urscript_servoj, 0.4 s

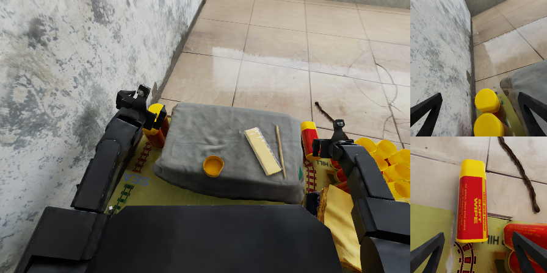R joints -9 21 -10 -56 -6 10 31, 545 -459 124, 58 -19 -79, -11 -98 16, 85. L joints 6 -14 -9 91 -6 -10 -23, 615 205 315, 92 -15 -35, -29 -88 -37, 99. Torso joints 320. Base. Camera 219 23 775, 49 0 -87, -1 -100 0
servoj([-0.1561, 0.3649, -0.1789, -0.9781, -0.1053, 0.1821, 0.5382]) # right
rq_move(39) # right
servoj([0.1006, -0.2516, -0.1568, 1.5940, -0.1050, -0.1737, -0.4081]) # left
rq_move(3) # left
set_torso([0.320])
set_base([0.000, 0.000, 0.0000])

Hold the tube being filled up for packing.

servoj([-0.1729, 0.3613, -0.1675, -0.9008, -0.0939, 0.1795, 0.4835]) # right
rq_move(36) # right
set_base([0.000, 0.000, 0.0001])
